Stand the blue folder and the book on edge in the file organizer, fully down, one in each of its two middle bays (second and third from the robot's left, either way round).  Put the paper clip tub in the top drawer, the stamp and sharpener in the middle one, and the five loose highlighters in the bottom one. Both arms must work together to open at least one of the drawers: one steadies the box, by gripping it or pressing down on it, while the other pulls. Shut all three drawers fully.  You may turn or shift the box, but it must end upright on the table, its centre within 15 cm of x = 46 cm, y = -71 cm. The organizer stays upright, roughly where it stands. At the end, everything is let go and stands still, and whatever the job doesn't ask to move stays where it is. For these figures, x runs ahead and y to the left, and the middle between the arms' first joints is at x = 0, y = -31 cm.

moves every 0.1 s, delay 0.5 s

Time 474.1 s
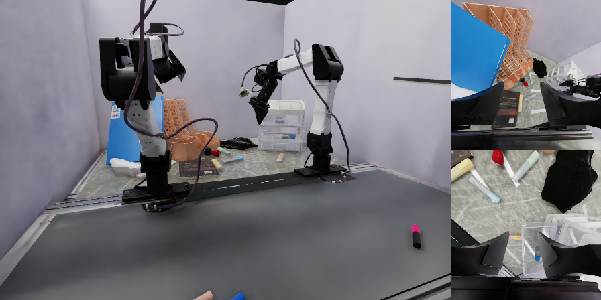C513 R537530529454587519521490597072 L445488488485529595581449529087

R419513504499513504500
R422514503499512505500
R426516501499512504500
R450526501499510502500
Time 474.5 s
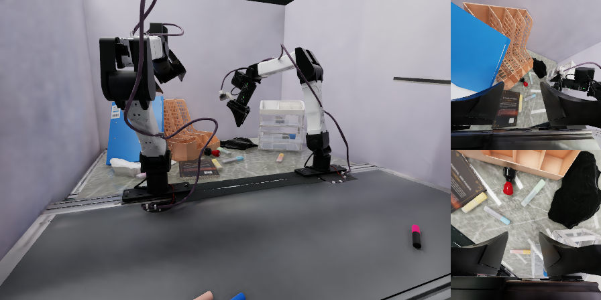C513 R513534528456588517527495596075 L445488488485529595581449529087

R469536501500509501500
R490528502501508500500
R494515505503507502500
R494504507504506503500
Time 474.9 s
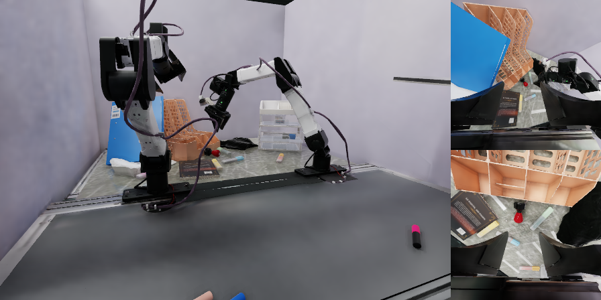C513 R487540527454587516532499595075 L445488488485529595581449529087

R495501507504505503500
R497500506503504502500
R498500505503504501500
R498499504503503501500
